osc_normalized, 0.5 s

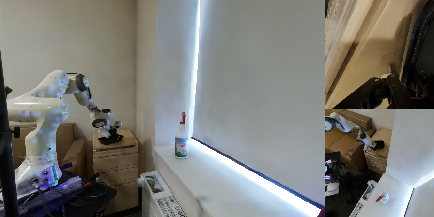R 708 214 23, 45 15 -88, 16 96 24, 22. Camera -383 -814 522, 89 44 -13, 45 -89 2

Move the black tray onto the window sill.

[-0.003, 0.002, -0.001, 0.005, 0.003, 0.000, 1.00]
